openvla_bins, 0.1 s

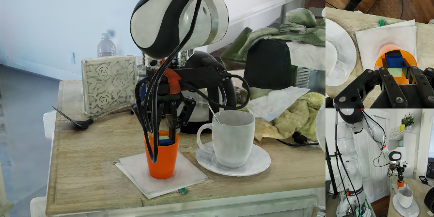R 4 68 920, 1 93 38, -94 14 -31, 32. Camera 498, 0 -93 -38

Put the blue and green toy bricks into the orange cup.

128 130 129 128 128 128 0
